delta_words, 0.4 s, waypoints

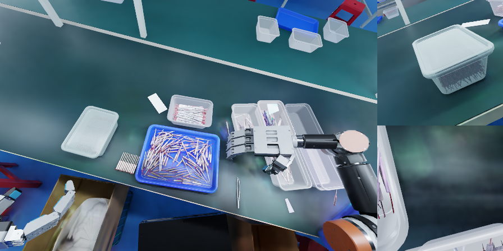R 327 585 125, 32 94 -12, 69 -31 -65, 108, tips -101 -44 147, -142 -171 142, -115 -191 139, -84 -205 137. L -413 525 8, -7 35 93, 100 -1 7, 107, tips -104 45 145, -136 173 142, -106 187 141, -75 199 139. Camera 631, 9 90 42, 100 -10 0

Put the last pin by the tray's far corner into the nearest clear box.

R up 9 away 2 tipaway 0 open 2t500500500i500500500m500501500r500501500 L right 0 open 2t500501500i500500500m500499500r500500500
